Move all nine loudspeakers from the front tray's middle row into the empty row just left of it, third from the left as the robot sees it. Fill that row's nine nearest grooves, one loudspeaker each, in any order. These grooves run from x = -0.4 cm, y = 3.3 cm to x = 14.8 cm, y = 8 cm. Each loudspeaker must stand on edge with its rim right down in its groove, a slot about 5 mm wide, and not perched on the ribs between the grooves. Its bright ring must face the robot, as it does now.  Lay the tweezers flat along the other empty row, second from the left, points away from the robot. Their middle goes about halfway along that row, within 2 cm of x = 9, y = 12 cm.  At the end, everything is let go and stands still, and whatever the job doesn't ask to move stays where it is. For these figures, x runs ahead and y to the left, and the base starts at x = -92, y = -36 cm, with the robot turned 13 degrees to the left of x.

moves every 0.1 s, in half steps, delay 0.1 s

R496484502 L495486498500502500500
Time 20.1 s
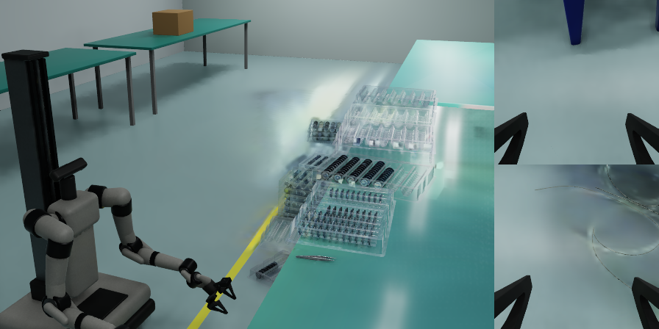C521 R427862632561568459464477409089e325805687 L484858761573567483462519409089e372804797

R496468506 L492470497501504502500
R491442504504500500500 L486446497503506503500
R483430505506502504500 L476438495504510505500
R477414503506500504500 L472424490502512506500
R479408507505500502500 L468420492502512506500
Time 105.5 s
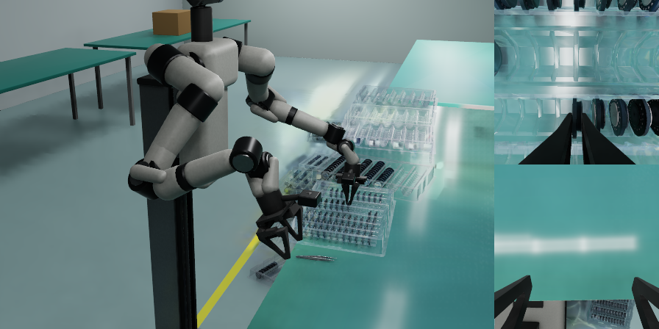C521 R528659525543589483463500407089e442631563 L590707691492597477405499531009e513619722

L506498498
L504498498
L504498498
L504498498
L504498498
L504498498
L504498498
L497498503
L490498506
L492500506
L496504506
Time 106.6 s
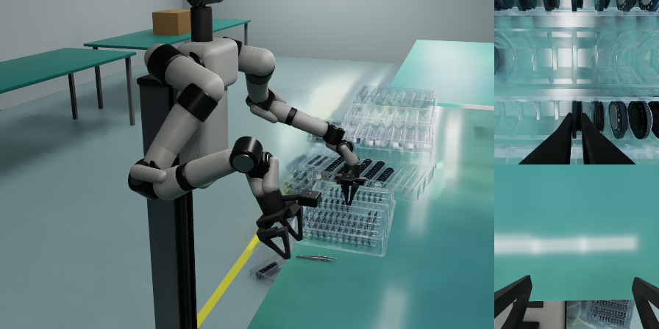C521 R528659525543589483463500407089e442631563 L589707691493597476405500532009e513620722

L498504505501500502510
L499502503501500502510
L499476503501500502508
L496452500
L508444492
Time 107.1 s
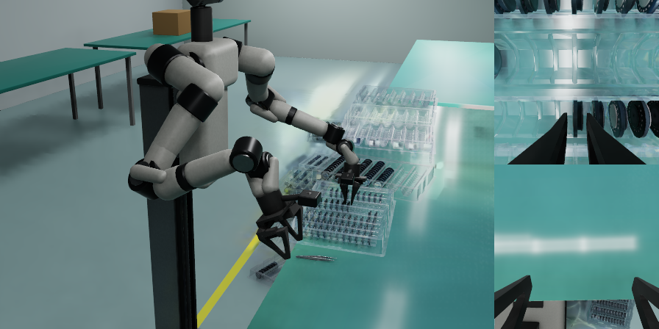C521 R528659525543589483463500407089e442631563 L589704690493597475405501533017e513619723

L513458488
L523476462
L537484444
L539490447
L534498462
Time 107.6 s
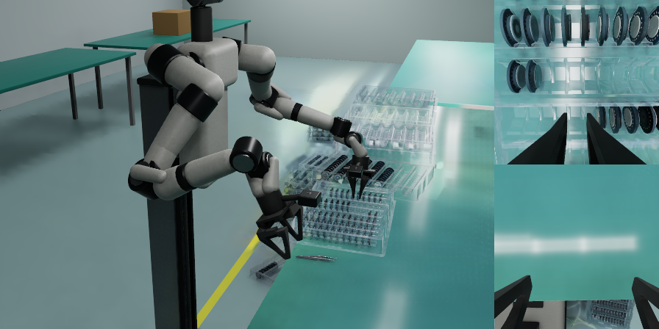C521 R528659525543589483463500407089e442631563 L595697682493597476406501533017e517618721

L528504469
L522506469
L516506476
L514504481
L507508486
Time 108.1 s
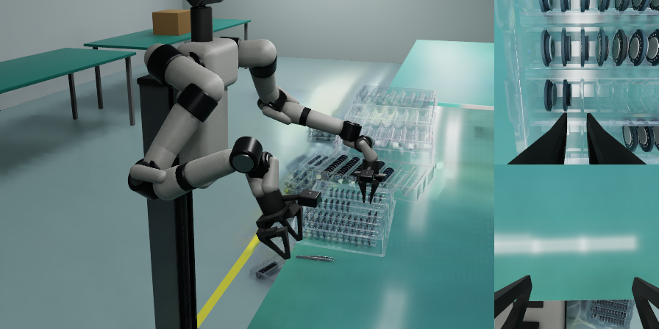C521 R528659525543589483463500407089e442631563 L602698675493597476406501533017e523619714

L502512490
L500514496
L502512495
L503510492
L504508490
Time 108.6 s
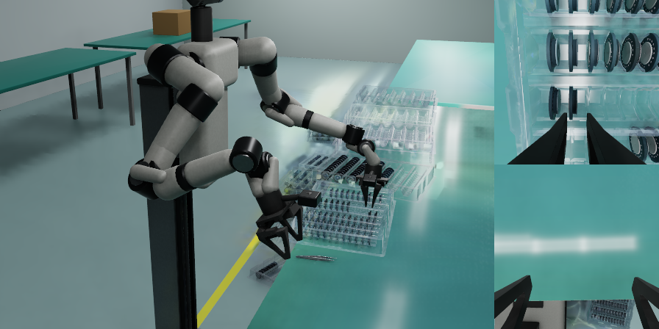C521 R528659525543589483463500407089e442631563 L603701673492597477405500532017e525620710

L500506496
hold
hold
hold
L498510501
L498520501
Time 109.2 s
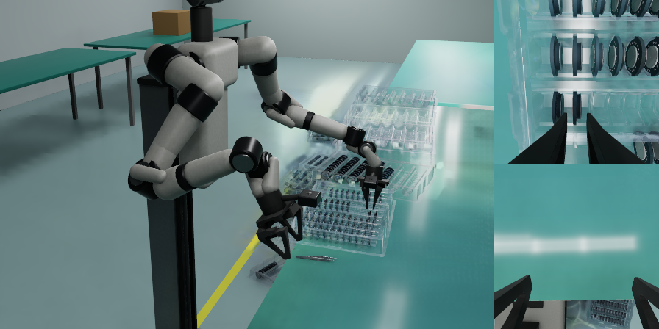C521 R528659525543589483463500407089e442631563 L604702672492597477405500532017e526621709

L497524499
L498522496
L502512495499500498489
L500506496499500498489
hold
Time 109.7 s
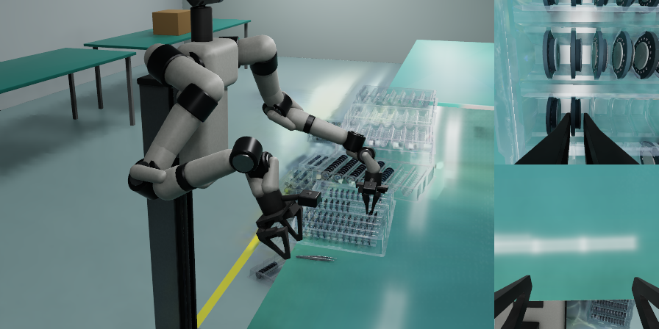C521 R528659525543589483463500407089e442631563 L604707673492597477405500532010e527621707

hold
L499476498
L499448498
L498432505
L495432513
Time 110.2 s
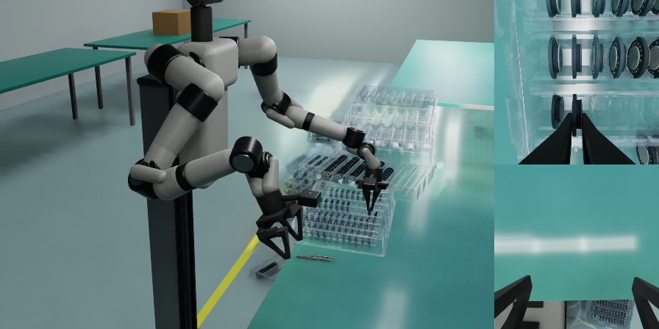C521 R528659525543589483463500407089e442631563 L604701671493597476406502533009e525620710

L474458543
L461480568504498505500
L460496564505496507500
L458508561502498506500
L462510555
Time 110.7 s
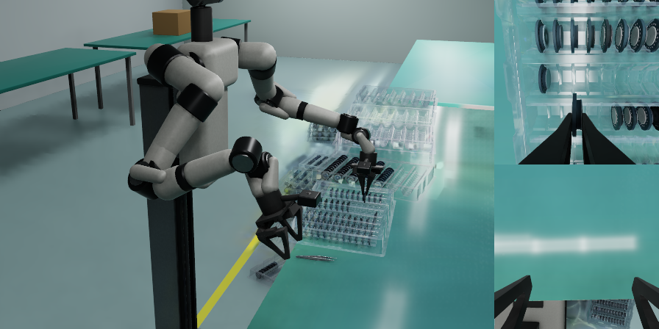C521 R528659525542589483462500407089e442631563 L599692681493597476405501532009e519617720

L464514558
L475522534
L487528516
L493528509
L493522503
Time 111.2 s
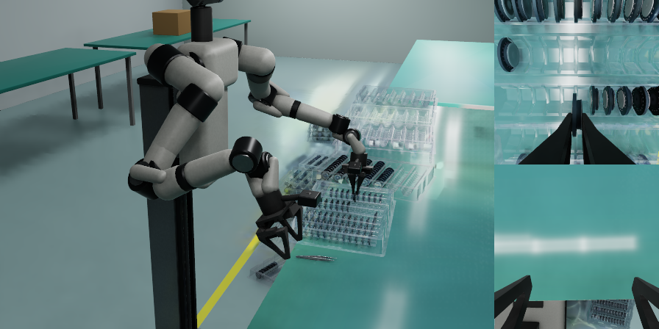C521 R528659525542589483463500407089e442631563 L594697690492597477405500532009e515616724

L501512497
L506510498
L503512497
L501512497
L503512497
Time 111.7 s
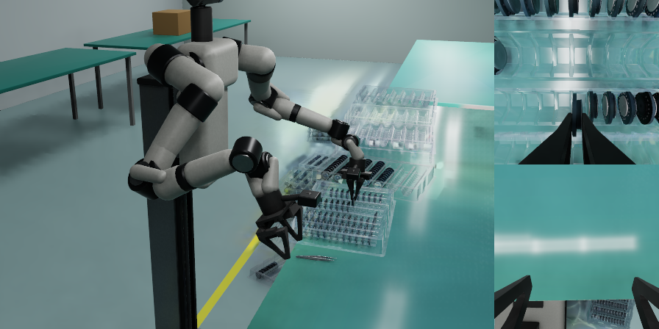C521 R528659525542589483463500407089e442631563 L593702690492597477405500532009e515618722

L504512498
L504506498
hold
L502496499
hold
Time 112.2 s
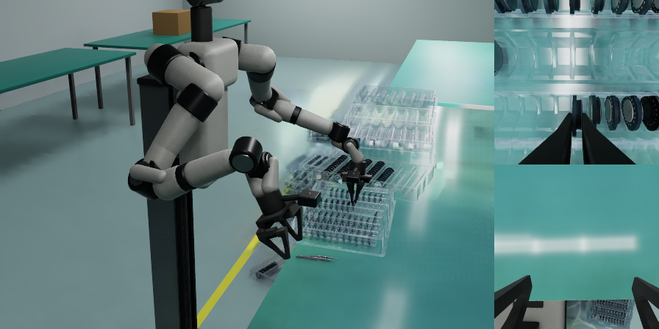C521 R528659525542589483463500407089e442631563 L593704690492597477405500532009e516619721

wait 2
L501504502
L503508501
L504510498
L505510496
L506510498
L505508496
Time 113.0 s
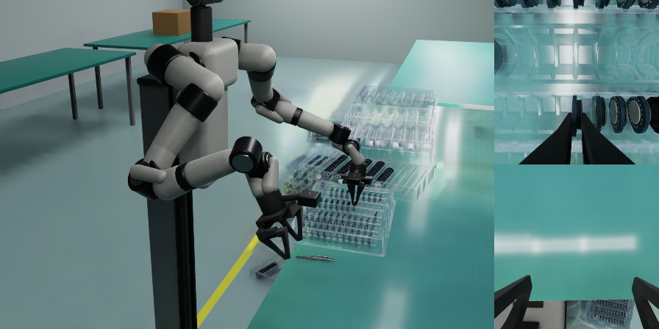C521 R528659525542589483463500407089e442631563 L594706690492597477405500532008e517619719

L507502497
L506500500
L504500500
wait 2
L504500500
L504500500
L504500500
L498500505
L490500508
L490502508
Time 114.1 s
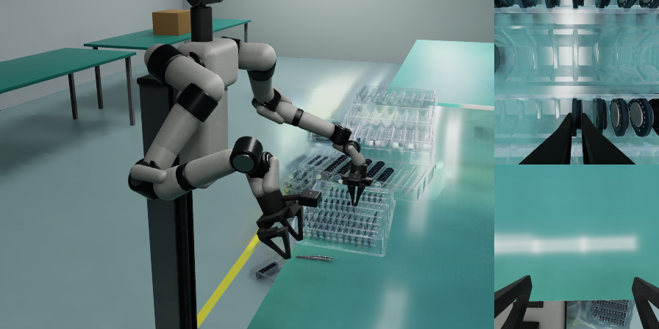C521 R528659525543589483463500407089e442631563 L594707690492597476405500532009e518620719

L492506506
L495504504501498502511
L498502501501498502511
L499476503500498500508
L498452505
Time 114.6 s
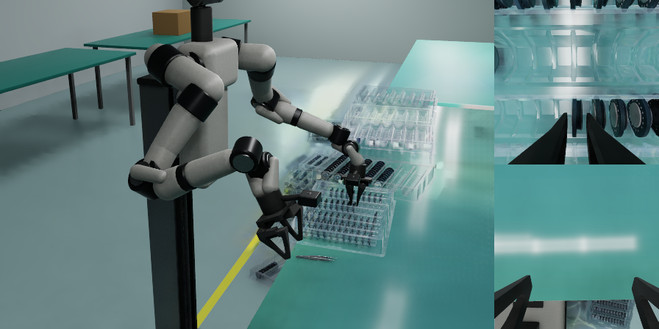C521 R528659525543589483463500407089e442631563 L594707690493597476405501533017e517619719

L507446495
L514456488
L525474461
L542482444
L540490445
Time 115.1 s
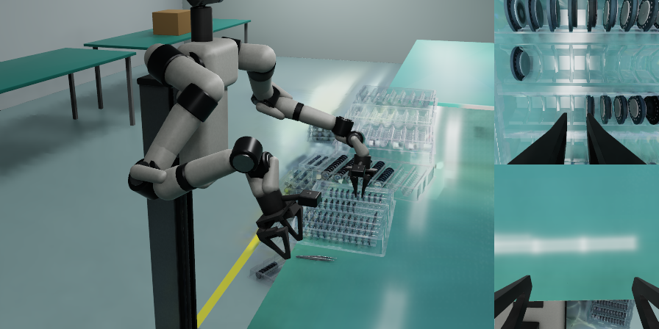C521 R528659525543589483463500407089e442631563 L598697685493597476405501532018e518617720

L534498458
L529504464
L523506467
L519502473
L515502479
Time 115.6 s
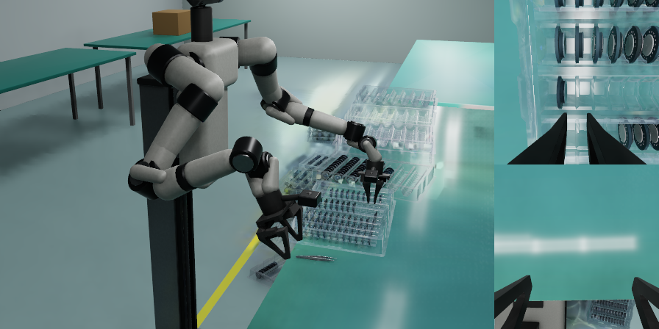C521 R528659525543589483463500407089e442631563 L606698674494597476405502532018e526619711

L507506486
L504510490
L503512492
L503512492
L504510490
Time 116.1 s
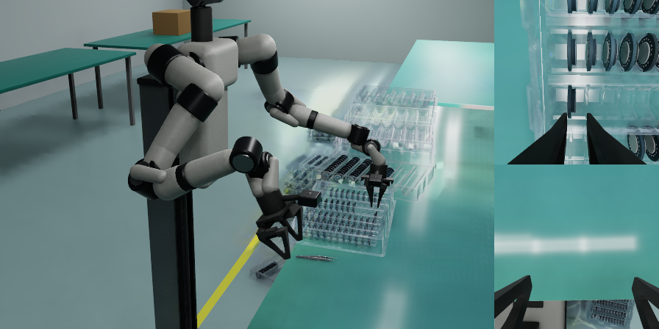C521 R528659525543589483463500407089e442631563 L608701672493597477405500531018e529620707

L505508491
L504504494
hold
hold
hold
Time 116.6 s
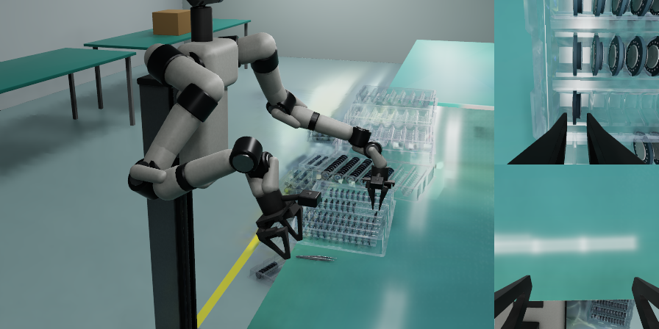C521 R528659525543589483463500407089e442631563 L609702671493597476405500531018e530620705

hold
L497510499
L499518498
L497524499
L501520497
L503512497500502500489
L501504497500502500489
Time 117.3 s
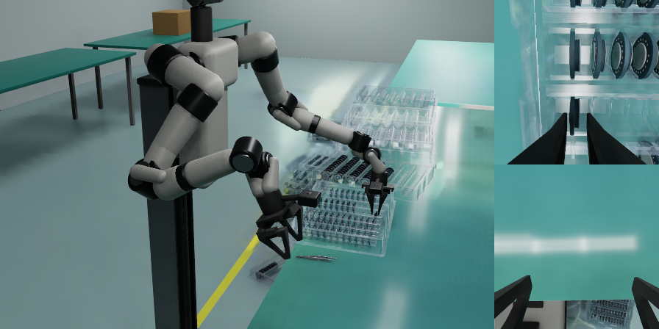C521 R528659525543589483463500407089e442631563 L608707671492597477405500532012e531620702

hold
hold
L500474500
L500448500
L496434506
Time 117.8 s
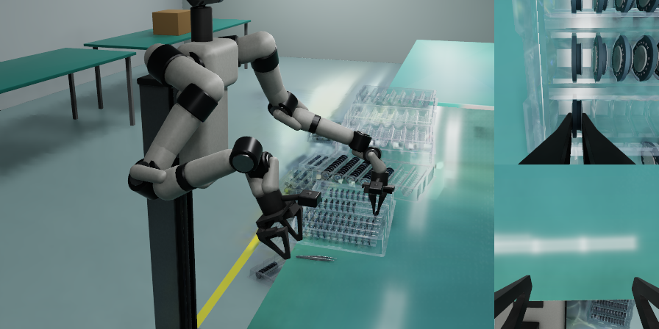C521 R528659525543589483463500407089e442631563 L609702670493597476406501533007e530620704

L491436515
L474462547
L464478569503496503500
L462494565504496505500
L459508563502498506500
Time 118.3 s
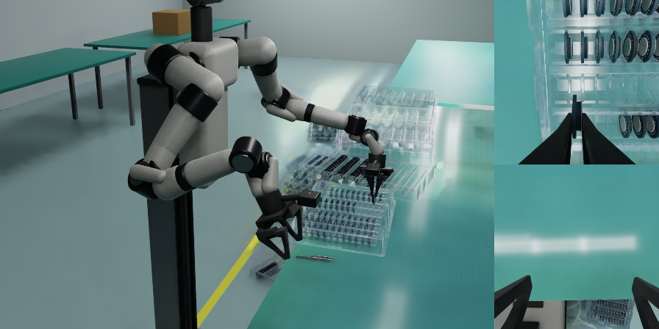C521 R528659525542589483463500407089e442631563 L605692678494597476406502533009e524617715

L462512559
L464512558
L476522536
L487528516
L495530509
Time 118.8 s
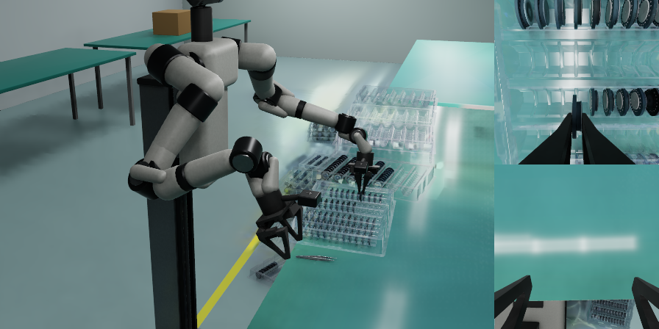C521 R528659525543589483463500407089e442631563 L599695688492597477405501533009e519616721

L493522505
L499514498
L506510500
L502514499
L501512497
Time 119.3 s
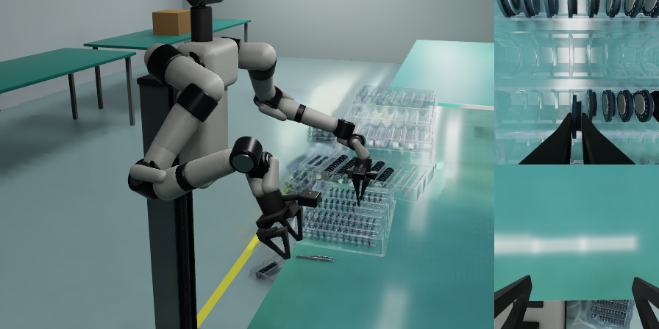C521 R528659525543589483463500407089e442631563 L598702689492597477405500532009e520618719

L503512497
L504512498
L503506497
hold
hold
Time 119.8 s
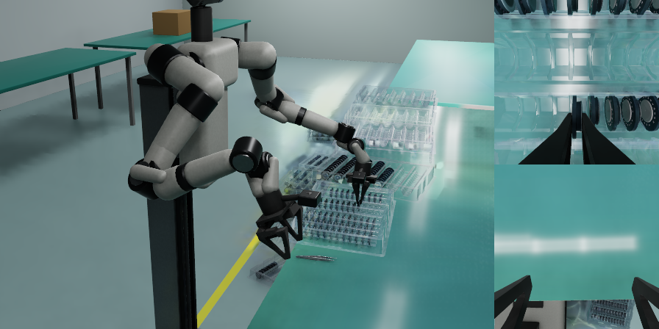C521 R528659525543589483463500407089e442631563 L598704688492597476405500532009e520619717

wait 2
L503504501
L504508500
L504510498
L503508497
L506508498
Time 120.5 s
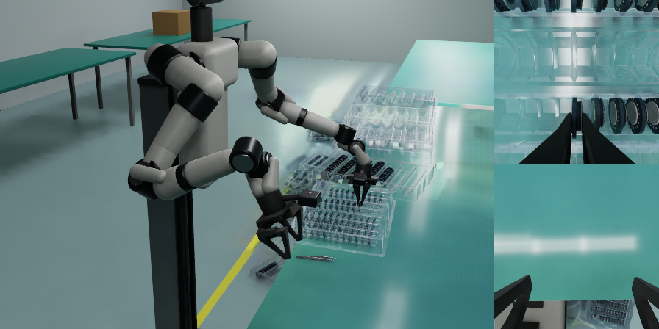C521 R528659525543589483463500407089e442631563 L599706688492597477405500532009e522619716

L507508497
L506504498
L506500498
L504500498
hold
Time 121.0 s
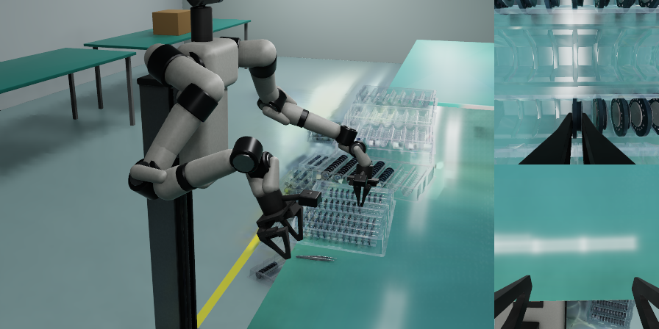C521 R528659525543589483463500407089e442631563 L599707688491597477406500533009e522619715

L504500498
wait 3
L497500503
L490500506
L492502506
L494504507
L496504506501496502511
L500504504502496499511
L500478504500496500508
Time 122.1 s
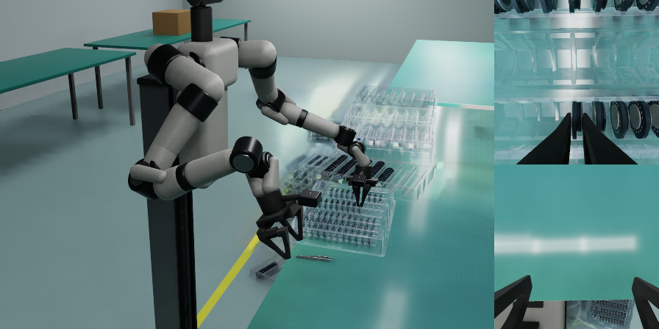C521 R528659525543589483463500407089e442631563 L599707688493597476406501534014e521619716

L497454503
L487432495504512498514
L479426485507526497514
L461456462506530500509
L455484454504526500500
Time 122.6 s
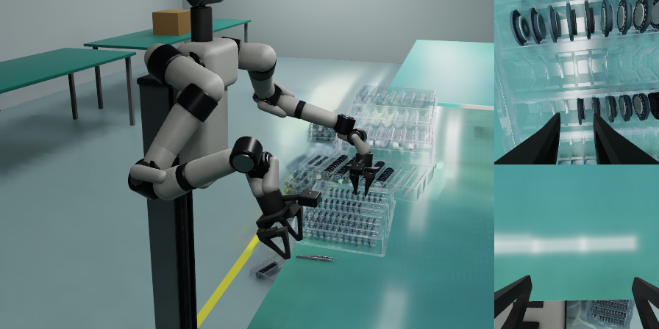C521 R528659525543589483463500407089e442631563 L597694683494597478410504544030e519616722

L453498454504522500500
L449504450504524500500
L452504451506524500500
L453502450504522500500
L455502447504522500500
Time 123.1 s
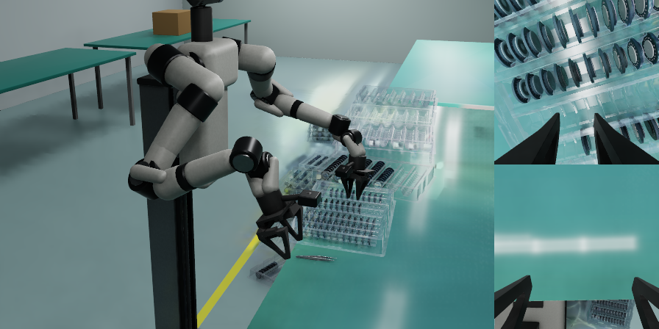C521 R528659525543589483463500407089e442631563 L587692668493598482423506564031e517615723

L456502447506524498500
L457500444504524498500
L463494442503524497500
L465494441503524497500
L460494441501524497500
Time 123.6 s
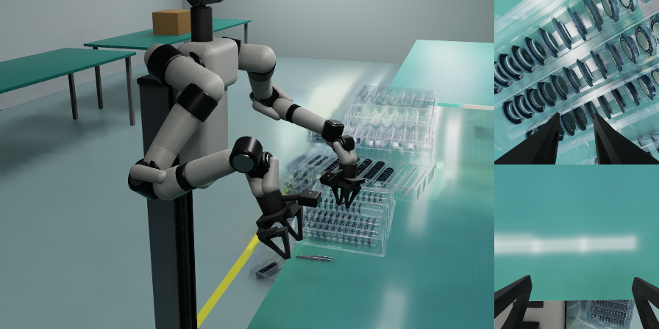C521 R528659525543589483463500407089e442631563 L576693654492599487438505579031e517618721

L463494442503524497500
L463494442505526496500
L464492439503526497500
L465492441501524497500e515502479
L465492441503524497500e519500477
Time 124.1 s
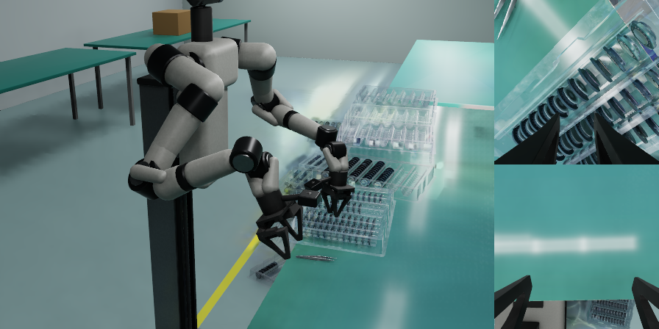C521 R528659525543589483463500407089e442631563 L567693641493599491455505589031e517621716

L468492444502524495500
L471492445502524495500
L465494441505524496500
L463496442503524497500
L466500443503524497500e522500465
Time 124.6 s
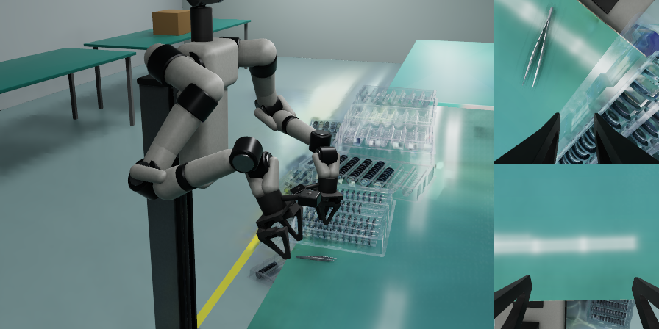C521 R528659525543589483463500407089e442631563 L558692625495600493476505597031e521623709

L466504445505524496500e527498461
L473502446505522496500
L485520459502522495500
L487540475503522497500
L487546484504518498500
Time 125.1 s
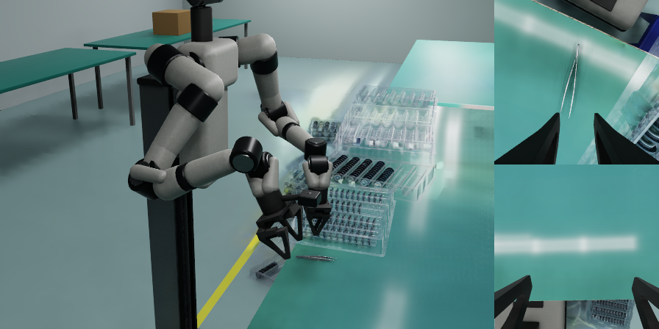C521 R528659525543589483463500407089e442631563 L551696613498600497498503600031e524625699

L491534484501514497500e512496476
L497524486499512498500e514494481
L504522498501510497500
L505520502501506497500
L502514499500506500500
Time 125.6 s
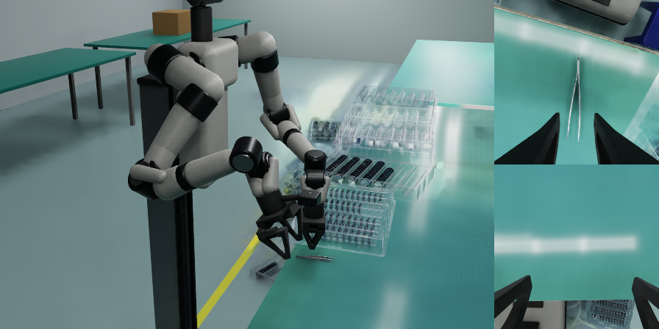C521 R528659525543589483463500407089e442631563 L549705611500600499510501600031e526626694

L499512498
L499512498502504499500
L499514498501506497500
L497514499499506498500
L498508501
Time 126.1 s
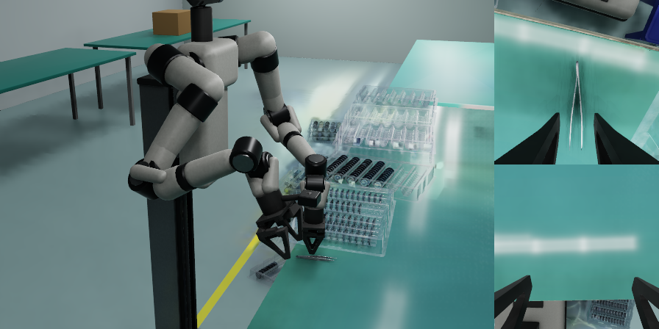C521 R528659525543589483463500407089e442631563 L549708611500600499514501599031e526626692

hold
hold
hold
L500508500
L500516500
L500520500
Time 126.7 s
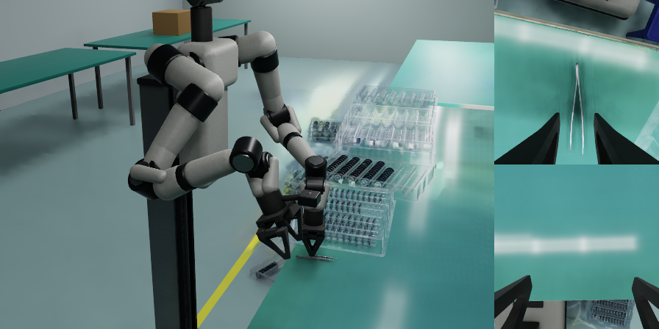C521 R528659525543589483463500407089e442631563 L550710611501600499515501599031e526627692

L500520500
L499514498501500502486
L498510501501500502486
L498504501500498500481
L501502502500498500490
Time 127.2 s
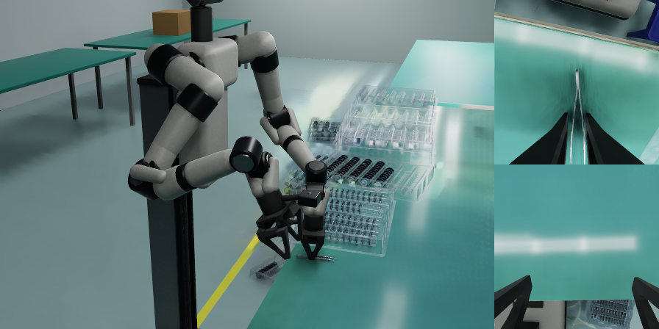C521 R528659525543589483463500407089e442631563 L550713611500600499516500599013e526627690

hold
hold
hold
hold
L498470501500500500506
L498440501
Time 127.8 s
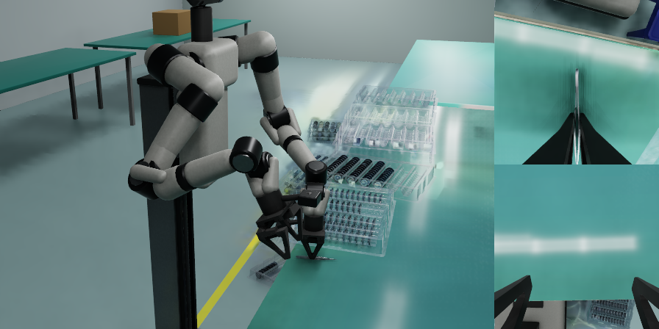C521 R528659525543589483463500407089e442631563 L549713610500600499516501599006e526627690

L503408507500504500500
L514398518
L526426543503502497500
L533462564503502497500
L536484576
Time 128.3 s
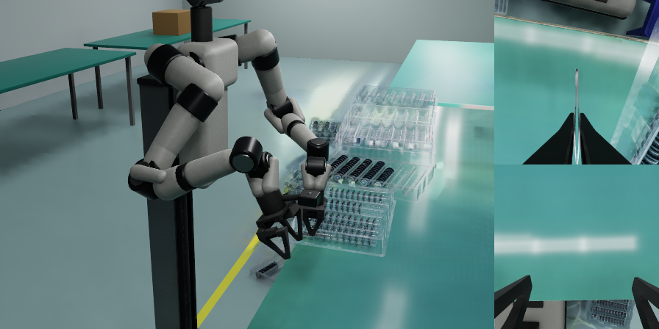C521 R528659525543589483463500407089e442631563 L550694614499600498519503598006e529621699

L535488574502502499500
L536488565499504498500
L536492567
L534494572502504499500
L533492571
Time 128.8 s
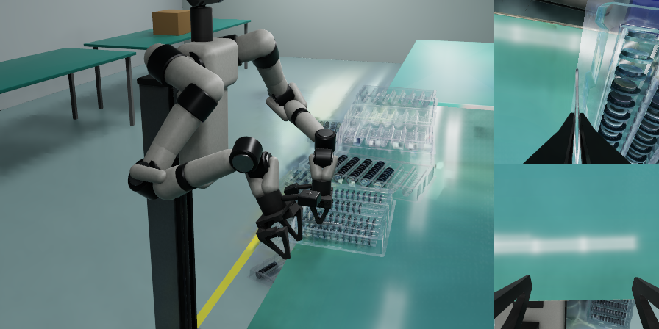C521 R528659525543589483463500407089e442631563 L557694632499600499520501598006e530612710

L535492570
L535494570501502497500
L533494571
L535494570501504497500
L538496575
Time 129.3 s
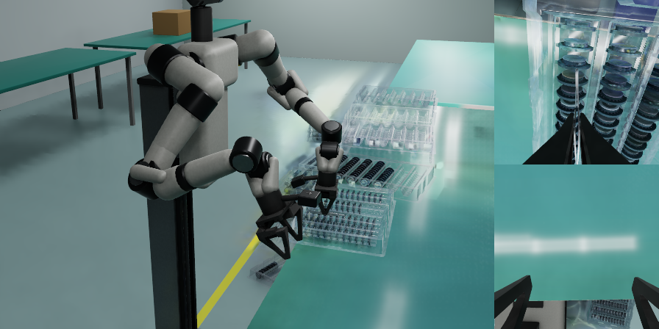C521 R528659525543589483463500407089e442631563 L564694649499600498523502597006e531603718

L536496576502504499500
L535496574
L535496574
L536494572501502497500
L534496572
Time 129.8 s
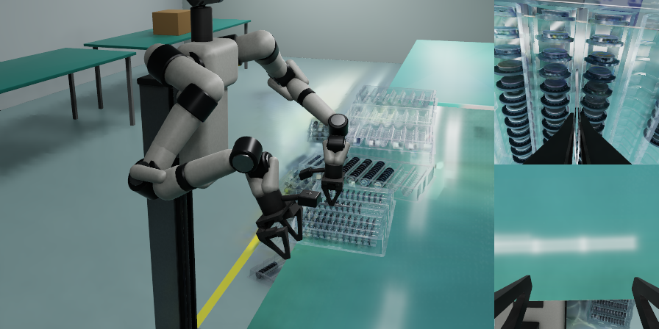C521 R528659525543589483463500407089e442631563 L571694665499600498525502597006e530597723

L531498574502504499500
L528498573e491494515
L528498573e490496513
L523502573502502499500
L520504574
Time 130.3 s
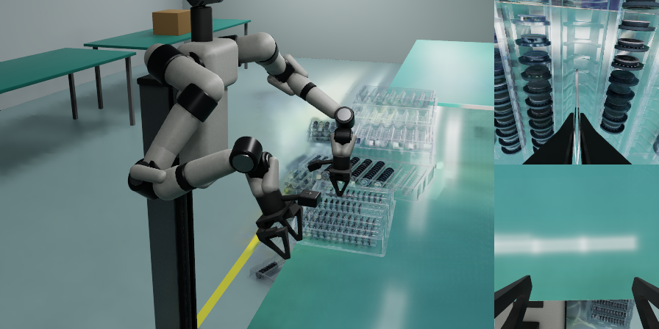C521 R528659525543589483463500407089e442631563 L580693682501600498528501596006e529594725

L525498572501502502500
L528498568500502500500
L524500559502502499500
L517502547
L515502537500502500500
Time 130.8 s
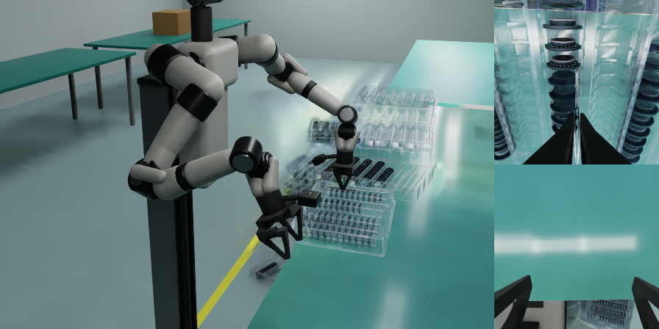C521 R528659525543589483463500407089e442631563 L586695700500600500530500595006e529594726

L511500521
L506508515
L506512510
L504514509
L505510507
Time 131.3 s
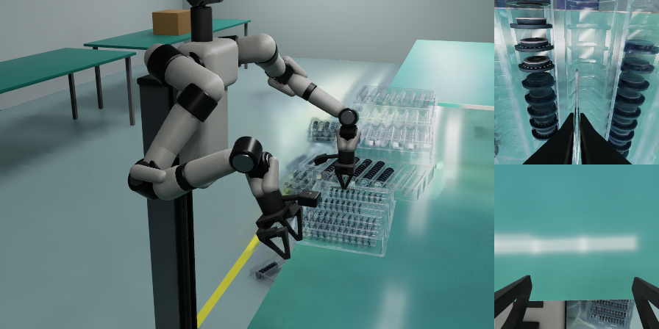C521 R528659525543589483463500407089e442631563 L587697704501600499531500595005e529596725

L507510506500502500500
L508508508
L506508504
L508504503
L509498501
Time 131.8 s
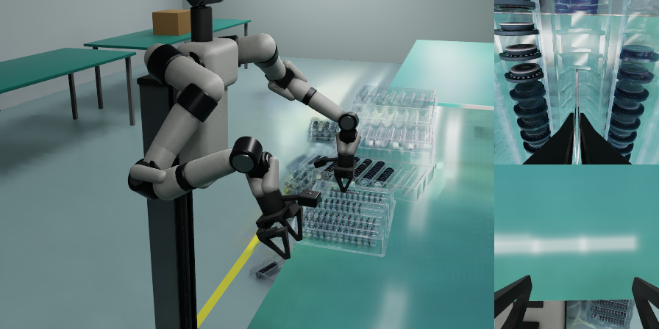C521 R528659525543589483463500407089e442631563 L587701706500600500532501595005e529599723

L507494497
L508492499
L508492499
L507492497
L506494500
L504496498
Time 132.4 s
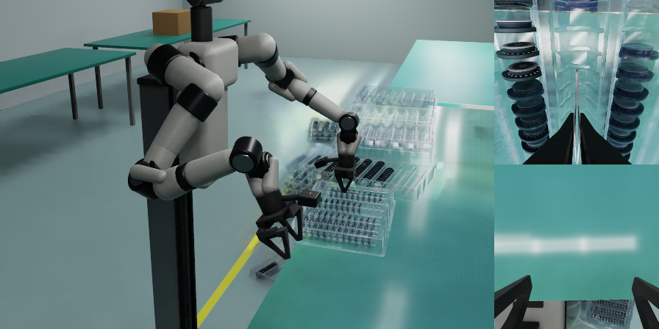C521 R528659525543589483463500407089e442631563 L588701706500600499532501595005e530600723

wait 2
L503506501
L501514502
L499528498
L497534497
L500534494
